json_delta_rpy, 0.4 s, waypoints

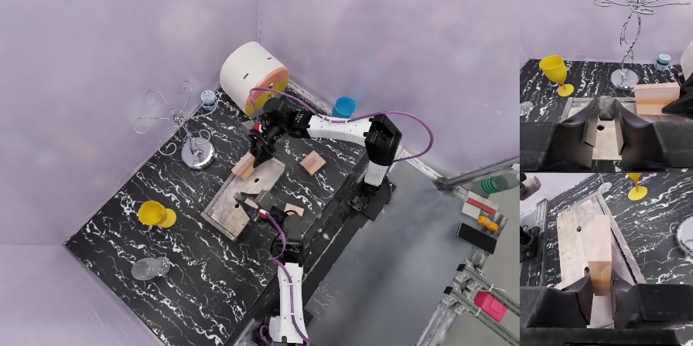R 399 -62 186, 14 95 -26, 91 -23 -34, 21. L 337 72 277, 100 9 0, 9 -100 0, 22. Camera 207 161 1056, 16 -23 -96, -79 -62 1

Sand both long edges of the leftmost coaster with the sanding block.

{"right": {"position": {"x": -21.6, "y": -49.1, "z": 26.7}, "rotation": {"roll": 10.4, "pitch": 14.7, "yaw": 8.5}, "grip": 0.00}, "left": {"position": {"x": -2.3, "y": -22.4, "z": 1.5}, "rotation": {"roll": -0.8, "pitch": 0.0, "yaw": 5.5}, "grip": 0.00}}
